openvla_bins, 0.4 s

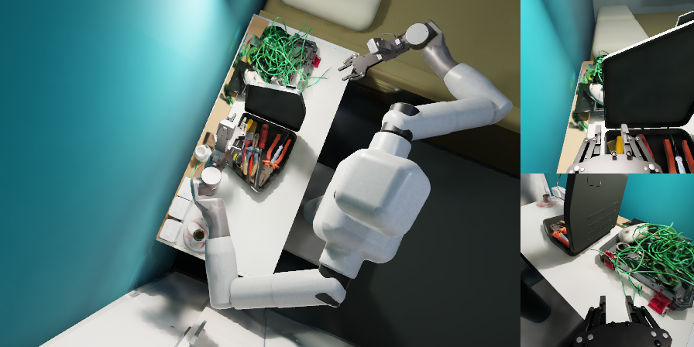R 296 -354 1311, -82 35 46, -33 -94 11, 30. L -72 -184 1253, 34 -79 50, 92 38 -3, 30. Camera 1397, 0 -12 -99

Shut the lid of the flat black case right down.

128 128 128 128 128 128 107 142 73 106 180 149 127 114
